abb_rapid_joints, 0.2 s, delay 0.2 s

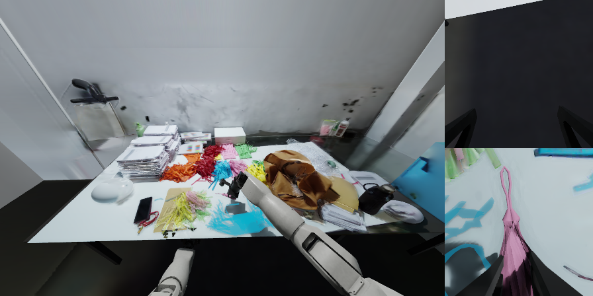R joints -37 -13 44 66 25 -43 61, 682 11 46, 18 33 -93, 95 -32 7, 28. L joints 18 5 -3 -20 -4 -13 -3, 594 292 -291, 77 8 -63, -3 -99 -16, 89. Torso joints -271. Base. Camera 153 61 775, 84 0 -55, 0 -100 0
T_ROB_R: MoveAbsJ [-36.9,-13.4,43.6,66.2,24.8,-42.9,60.9], vmax, fine, tool0;
T_ROB_R: g_MoveTo 27.7;
T_ROB_L: MoveAbsJ [17.8,4.7,-2.7,-20.0,-3.6,-12.8,-3.1], vmax, fine, tool0;
T_ROB_L: g_MoveTo 89.1;
Set_torso [-271.1];
Set_base [0.0,0.0,0.0];

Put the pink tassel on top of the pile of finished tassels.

T_ROB_R: MoveAbsJ [-41.0,-12.0,45.6,69.0,27.3,-45.2,66.0], vmax, fine, tool0;
T_ROB_R: g_MoveTo 22.5;
